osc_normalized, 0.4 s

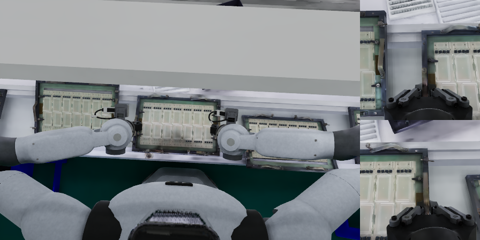R 344 -154 67, 35 -1 -94, 0 -100 1, 11. L 341 198 65, 34 0 -94, 0 -100 1, 12. Camera 123 -2 1022, 25 1 -97, 5 -100 0

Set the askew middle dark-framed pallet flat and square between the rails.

[0.002, 0.000, 0.003, 0.000, 0.010, -0.001, 0.36, 0.006, 0.000, 0.004, 0.000, -0.001, 0.000, 0.35]
